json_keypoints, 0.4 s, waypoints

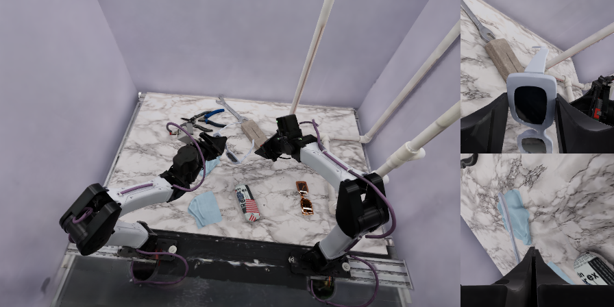R 370 -69 141, 50 40 -77, -48 -62 -63, 0. L 350 84 221, 96 -29 -5, -16 -67 72, 45. Camera -158 10 923, 54 3 -84, 9 -100 2
{"right": {"points": [310.3, -116.6, 233.9, 374.8, -62.8, 147.7, 365.2, -75.1, 135.1]}, "left": {"points": [235.3, 118.4, 227.0, 344.8, 62.1, 244.9, 355.5, 105.8, 197.6]}}

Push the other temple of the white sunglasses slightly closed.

{"right": {"points": [319.3, -104.7, 220.6, 382.1, -47.6, 135.1, 372.8, -59.9, 122.4]}, "left": {"points": [235.4, 118.4, 227.3, 348.5, 77.2, 228.5, 351.8, 90.7, 214.0]}}
